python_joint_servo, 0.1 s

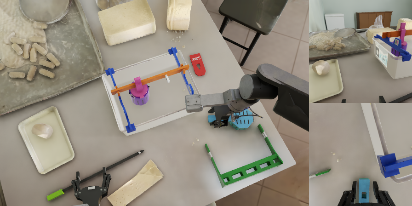R joints 31 65 -47 -107 5 49 63, 366 -247 43, 8 21 -97, 94 -34 1, 33. L joints 45 14 8 -118 -4 -1 -1, 341 162 49, 92 -23 -31, -24 -97 0, 70. Camera 181 27 968, 30 -12 -94, -38 -93 0
right.servo_j([0.543, 1.128, -0.818, -1.871, 0.079, 0.863, 1.105])
right.gripper.move(0.033)
left.servo_j([0.779, 0.239, 0.136, -2.058, -0.071, -0.014, -0.016])
left.gripper.move(0.070)

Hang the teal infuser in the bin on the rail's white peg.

right.servo_j([0.584, 1.130, -0.890, -1.857, 0.125, 0.856, 1.053])
right.gripper.move(0.034)
